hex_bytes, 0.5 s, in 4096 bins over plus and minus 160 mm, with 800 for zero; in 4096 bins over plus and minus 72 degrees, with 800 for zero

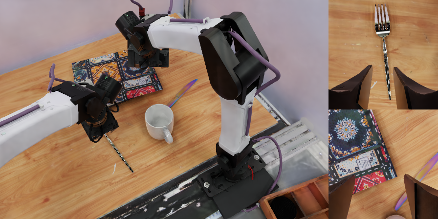R -69 598 594, 3 77 64, 100 0 -5, 77. L -207 639 360, -24 88 40, 85 -1 53, 33. Camera 721, -3 83 56, 100 4 0

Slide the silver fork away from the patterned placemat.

9F58C89F37E260DBD931073A81593C81B7EA7F3AC9
